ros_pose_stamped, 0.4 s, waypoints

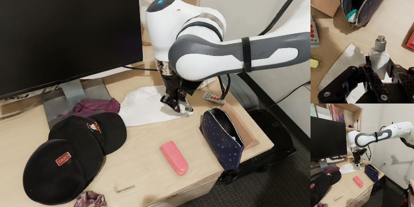R 640 93 104, -18 -13 -98, -35 93 -6, 31. Camera 316 398 686, 51 -33 -79, -54 -84 0
pose: {position: {x: 0.6396, y: 0.0926, z: 0.1042}, orientation: {x: 0.174, y: -0.978, z: 0.050, w: 0.099}}
gripper: {position: 0.0315}

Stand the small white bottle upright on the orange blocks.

pose: {position: {x: 0.6147, y: 0.1369, z: 0.1261}, orientation: {x: 0.460, y: -0.842, z: 0.177, w: 0.222}}
gripper: {position: 0.0189}
